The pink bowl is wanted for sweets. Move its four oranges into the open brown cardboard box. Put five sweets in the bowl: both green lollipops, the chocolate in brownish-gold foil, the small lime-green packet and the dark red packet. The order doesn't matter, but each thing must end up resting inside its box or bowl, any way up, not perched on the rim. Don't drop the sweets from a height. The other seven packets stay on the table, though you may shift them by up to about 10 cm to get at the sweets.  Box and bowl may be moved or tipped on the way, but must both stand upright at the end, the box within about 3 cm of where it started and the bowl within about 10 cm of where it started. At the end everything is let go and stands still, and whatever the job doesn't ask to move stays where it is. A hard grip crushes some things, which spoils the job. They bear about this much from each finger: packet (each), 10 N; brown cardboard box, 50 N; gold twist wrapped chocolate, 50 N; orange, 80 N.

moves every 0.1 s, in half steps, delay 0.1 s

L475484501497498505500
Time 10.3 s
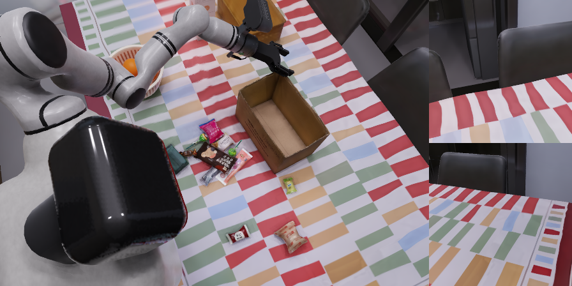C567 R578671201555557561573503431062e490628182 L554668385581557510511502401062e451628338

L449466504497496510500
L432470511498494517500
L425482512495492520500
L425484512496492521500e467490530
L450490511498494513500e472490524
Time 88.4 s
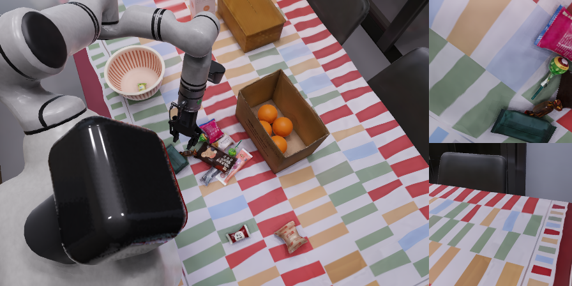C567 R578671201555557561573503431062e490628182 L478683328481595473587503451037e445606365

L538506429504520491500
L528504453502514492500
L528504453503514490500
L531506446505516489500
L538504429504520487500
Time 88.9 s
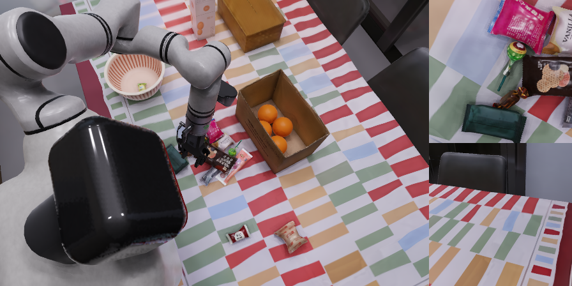C567 R578671201555557561573503431062e490628182 L485685315485597480580500440037e454611359

L528502453503512490500
L526504453502514492500
L532506445504516491500
L538506429504520491500
L526504453504514493500e535514457
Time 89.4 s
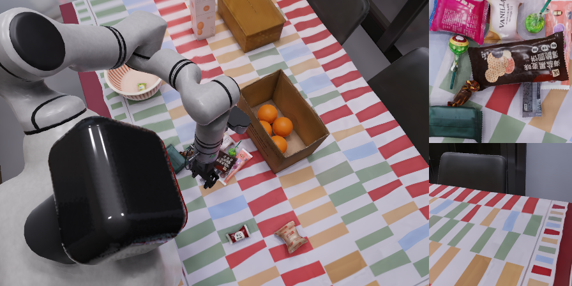C567 R578671201555557561573503431062e490628182 L492686302490598486571497430037e465614351

L525502450501514494500e530512457
L529506443504516493500
L536506428503520490500
L525502450501514494500
L524504452500514496500
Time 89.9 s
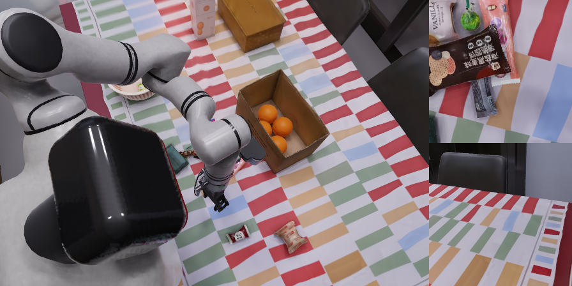C567 R578671201555557561573503431062e490628182 L499688288494599489561495421037e476616339

L530508445503516495500
L530506435501518494500e549476455
L521504448500514496500e541472471
L519504462499510497500
L516506468499508497500
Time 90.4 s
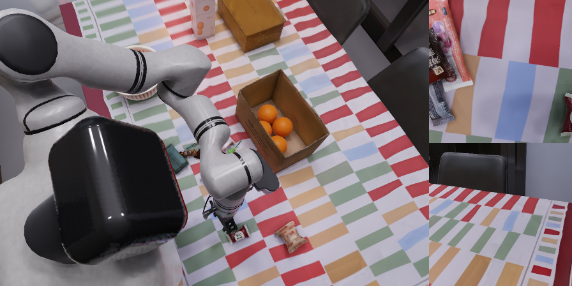C567 R578671201555557561573503431062e490628182 L505690276496600491551494414037e484612330

L513506469498506499500
L511504474500506500500e526476484
L508504479e528470489
L512502486501504498500
L510502489
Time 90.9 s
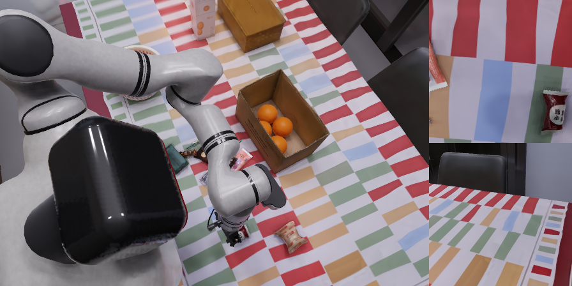C567 R578671201555557561573503431062e490628182 L508691270496600491547494412037e489608325

L505502485498504499500
L506502483e518478491
L506502487500504500500e521472493
L509498496
L504498500
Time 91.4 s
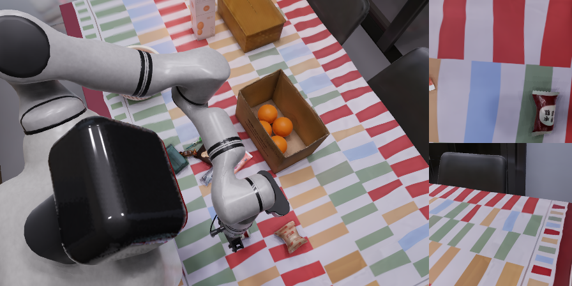C567 R578671201555557561573503431062e490628182 L509692267496600491545494411037e492605323

hold
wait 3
L519516507500502500500
L534530513498506499500
L526524511
L513524504
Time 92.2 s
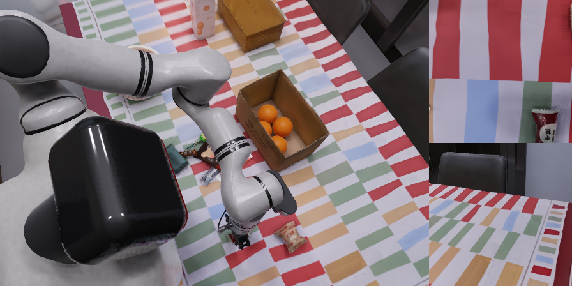C567 R578671201555557561573503431062e490628182 L514695269497600491542493410037e493604322

L510528503500502500500e507490490
L510528503e509488491
L512514499
L506514501
L500516496
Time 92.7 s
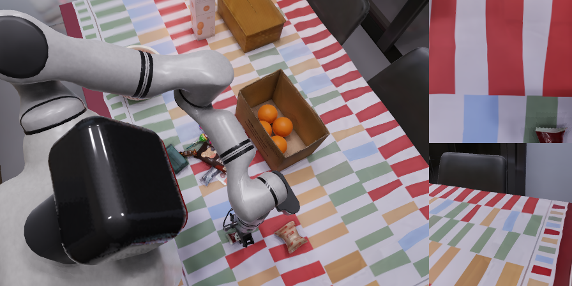C567 R578671201555557561573503431062e490628182 L517701271497600491541493409037e493603321

L497516496
L496516498e506492492
L498516499e508490493
L505512498
L503508499
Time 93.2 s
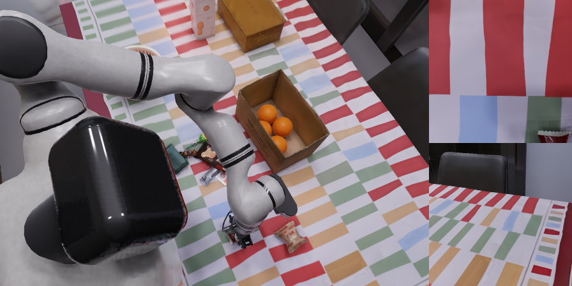C567 R578671201555557561573503431062e490628182 L516705270497600491541493409037e494603320

L497502496
hold
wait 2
L498502499500500500495
L500502500500500500495
L500502500500500500495
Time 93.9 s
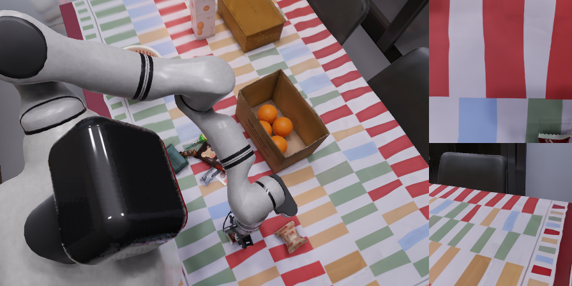C567 R578671201555557561573503431062e490628182 L516705270497600491541493409034e494603319

L500502500500500500495
L500502500500500500495
L500502500500500500495
L500500500500500500495
L500500500500500500495
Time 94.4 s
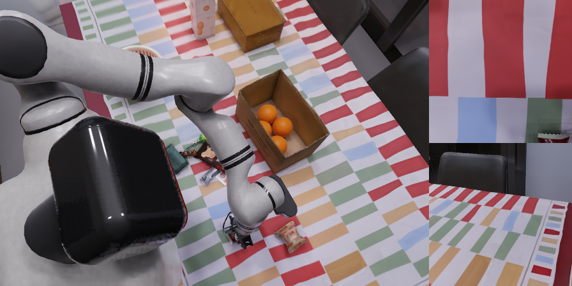C567 R578671201555557561573503431062e490628182 L516706270497600491541493409027e494603319

L500500500500500500495
L500500500500500500495
L500500500500500500495
hold
hold
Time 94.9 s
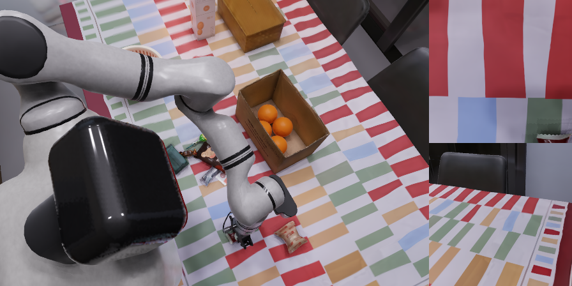C567 R578671201555557561573503431062e490628182 L516706270497600491541493409020e494603319

hold
L505472512
L510446521
L517418542502498501500
L515404555503496504500
L504408578503494508500
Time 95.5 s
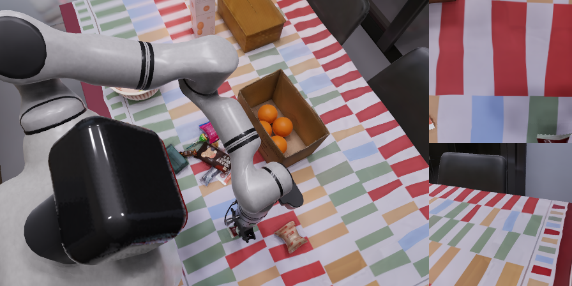C567 R578671201555557561573503431062e490628182 L517694274495599490541493409020e495598326

L488420590501494512500
L477448587501494512500
L474472574499494511500
L469480567498494513500
L481486547501494507500
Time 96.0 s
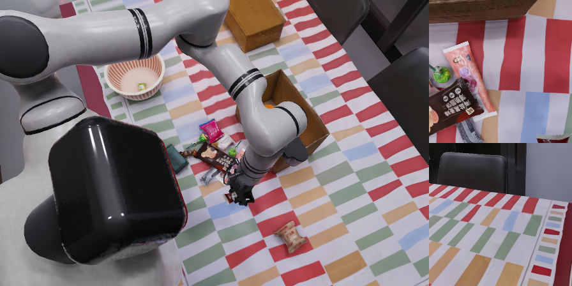C567 R578671201555557561573503431062e490628182 L512679293486598490545497411020e493589342

L478492545499496506500
L467496553496498509500
L462498568498494513500
L473498545498496508500
L474496543497496505500
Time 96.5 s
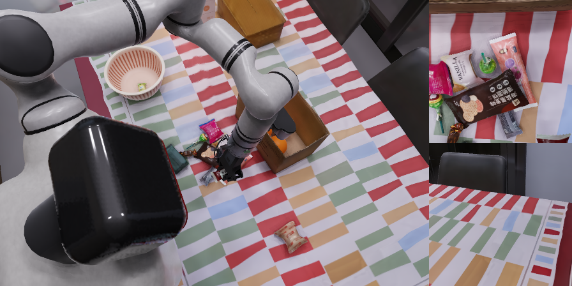C567 R578671201555557561573503431062e490628182 L505678306478597488547500412020e486588352

L467496553495496506500
L462498568496494507500e451506545
L475498546497496505500e466508528
L473498545498496504500
L470496552496496500500
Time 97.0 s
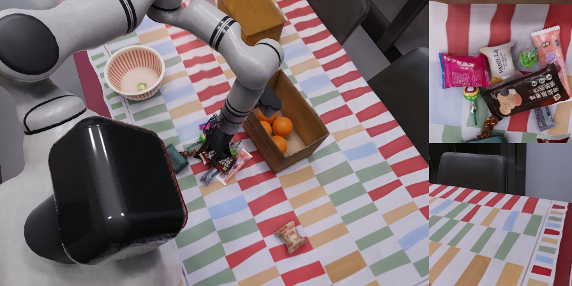C567 R578671201555557561573503431062e490628182 L498677318474595484549499413020e477589361

L460498567496494503500
L474498547497494501500
L475498546496494498500
L470496552496496496500
L460498567499494497500
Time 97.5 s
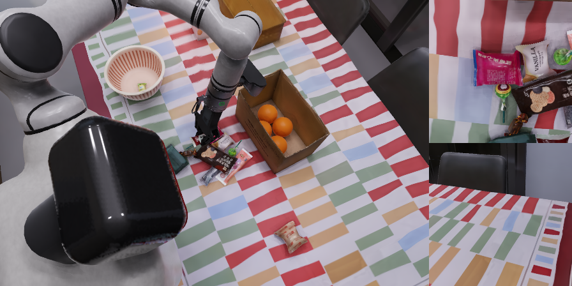C567 R578671201555557561573503431062e490628182 L490677331475595480551495414020e465587369

L473498545
L473498545499494497500
L470496550497496492500
L460498567499494493500
L472498547500494496500e448496510
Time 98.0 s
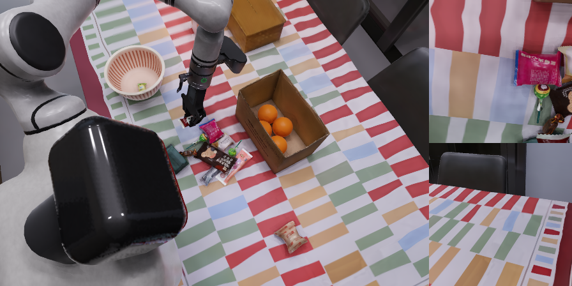C567 R578671201555557561573503431062e490628182 L482677344480595477553491416020e451583374

L472498547502494496500e448494505
L465498552502496492500
L456498565504494493500
L470498546503496495500
L473498545503494495500
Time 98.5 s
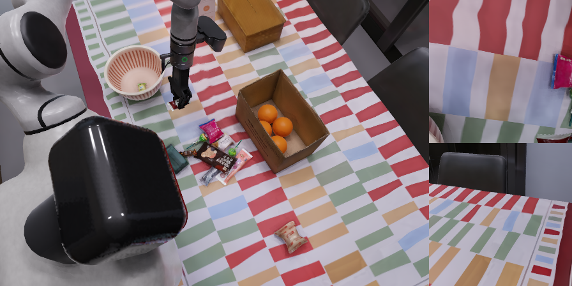C567 R578671201555557561573503431062e490628182 L474676357486597478555489417020e436580376

L471496553504496491500
L458498566508494493500
L471498544506496496500
L471498544506494496500
L472496555508496493500
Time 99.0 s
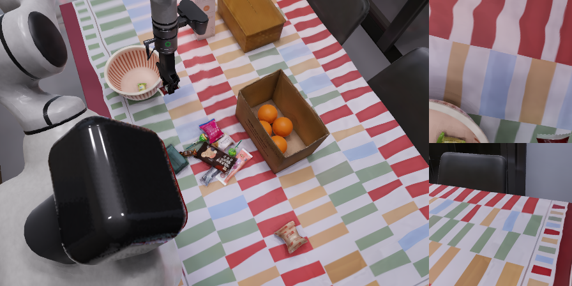C567 R578671201555557561573503431062e490628182 L467676369493598482557489418020e426575375

L457498568511494496500
L471498544506496496500
L472504542506496496500e473502491
L468508551508496497500e471506490
L454514560510494498500
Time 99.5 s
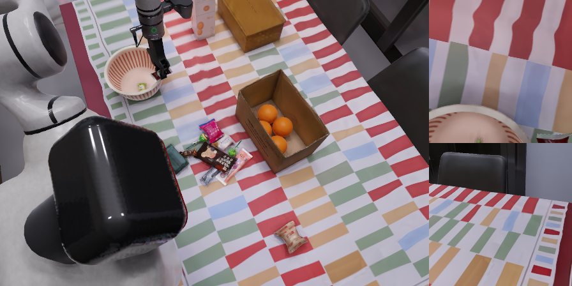C567 R578671201555557561573503431062e490628182 L460676383497599489558492419020e418573373

L470508537505496498500
L470520532507496499500
L467532539508498497500
L455540545507496499500
L472526529504496500500
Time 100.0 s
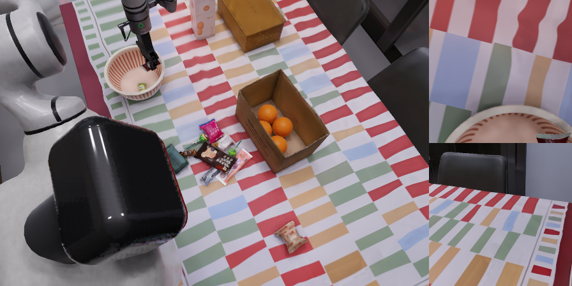C567 R578671201555557561573503431062e490628182 L450681394499600496560497420020e413575371

L478536518504496500500
L475550519
L466556514503496499500
L481542511
L484536505
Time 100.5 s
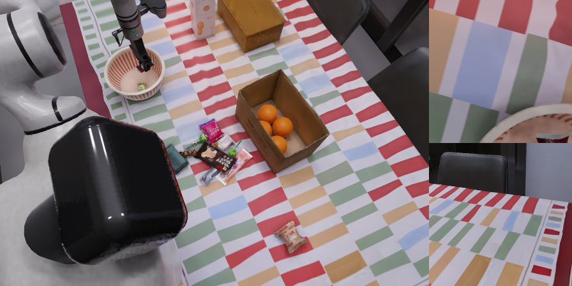C567 R578671201555557561573503431062e490628182 L443692400500600500562500422020e411581369

L489532504
L491528500
L495522502
L496518503
L499516502
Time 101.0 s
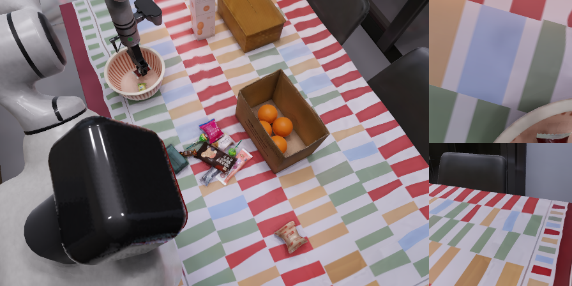C567 R578671201555557561573503431062e490628182 L439699401500600500563500422020e411586368

L499514502
L499514502
L499514502
L502510501
L502504501
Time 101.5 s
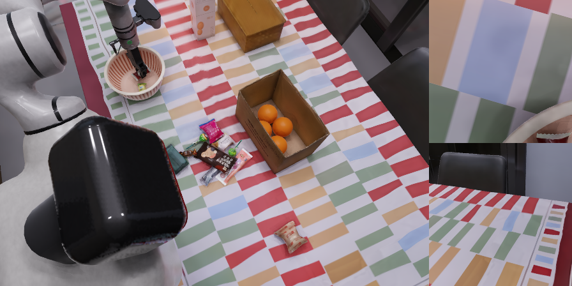C567 R578671201555557561573503431062e490628182 L438702401500600499563500422020e412589367

L504500502
L504500502
L504500500
L504500500
hold
hold
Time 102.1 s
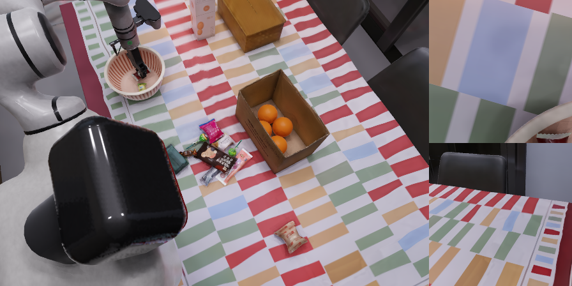C567 R578671201555557561573503431062e490628182 L438703402500600500563500422020e412589367

hold
hold
L500500500502500501518
L500500500502500501517
L499498502500500500512
L496498503
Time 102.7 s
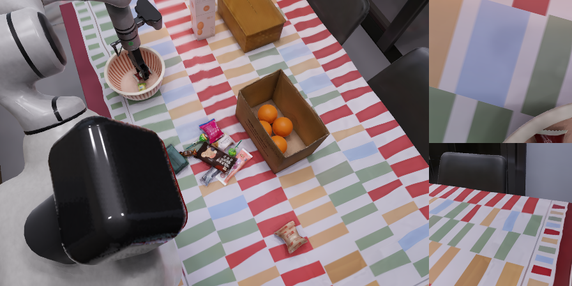C567 R578671201555557561573503431062e490628182 L439703401500600500563500422035e412589367

hold
hold
hold
L511476496
L520452492
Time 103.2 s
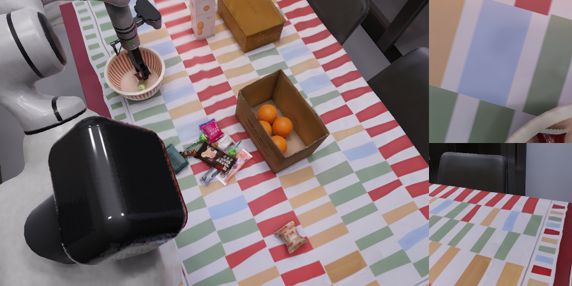C567 R578671201555557561573503431062e490628182 L439702401500600500563500422037e412588367

L531426487502502501500
L535414479503502504500
L545420464504506506500
L546432449504506511500
L544460439504508506500
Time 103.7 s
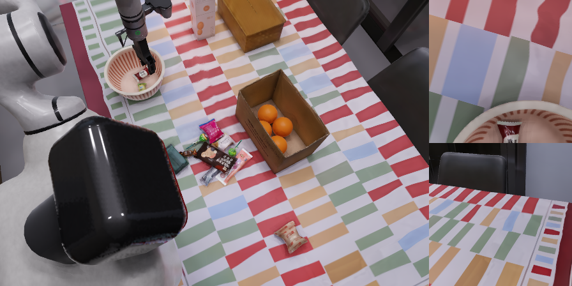C567 R578671201555557561573503431062e490628182 L449684393497600500563502422037e411576370

L537482445504506502500
L528494440501504503500
L532500440499506497500e503520499
L531510437497506492500e496530496
L525518432495502493500
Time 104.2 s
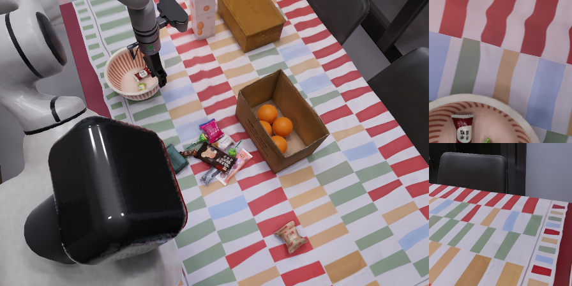C567 R578671201555557561573503431062e490628182 L459681378497600502560503420037e414575371

L525518432495504493500
L529516432497504492500
L529516432497504492500
L529518432498506495500
L531518433
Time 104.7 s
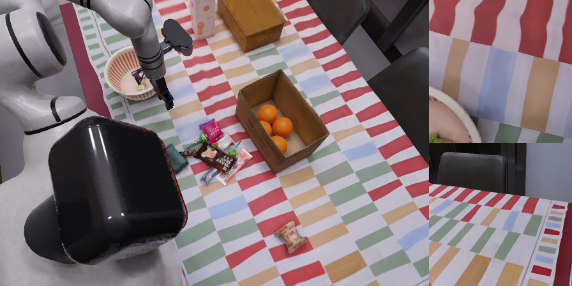C567 R578671201555557561573503431062e490628182 L465685361503600499558498419037e415582370

L534516432
L534516432499506502500
L530516435499506506500
L532514440498506504500e555562487
L525510454e538548486
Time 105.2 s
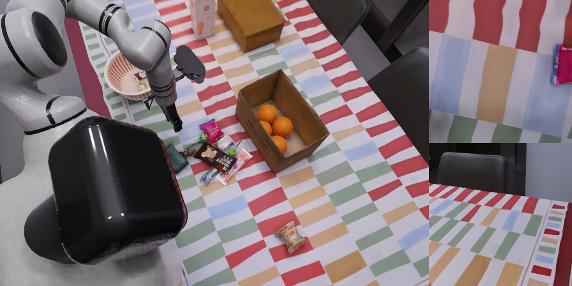C567 R578671201555557561573503431062e490628182 L471689345500600500556499417037e425595370

L519510462499502502500
L517510470
L518510473
L513508479
L510508485
